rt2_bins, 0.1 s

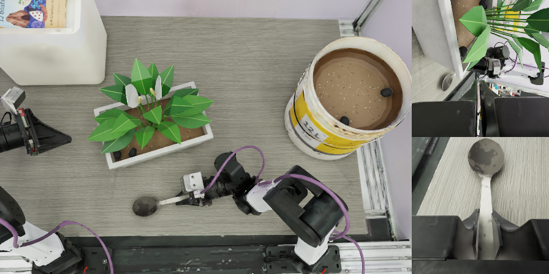R 160 29 18, -20 93 -30, 98 21 -1, 15. L 288 303 184, 41 -86 -31, 7 -31 95, 0. Camera 3 0 1054, 31 -4 -95, -1 -100 4

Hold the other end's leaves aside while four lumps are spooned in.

0 128 128 126 128 129 128 255 128 128 128 128 128 128 255
